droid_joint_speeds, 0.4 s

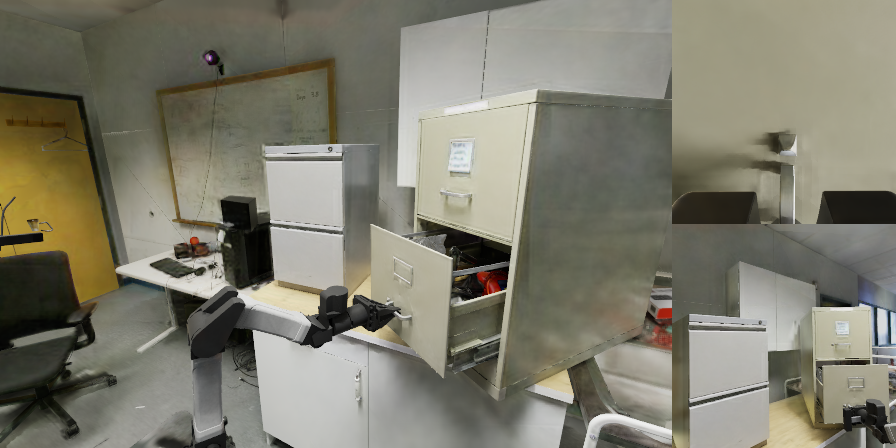R joints -27 95 62 32 -2 -90, 452 -277 218, 90 -43 -3, 2 -1 100, 7. Camera -270 -538 663, 82 52 -24, 53 -85 -3

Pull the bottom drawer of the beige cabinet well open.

[0.06, -0.47, -0.42, -0.04, 0.06, 0.00, 1.00]
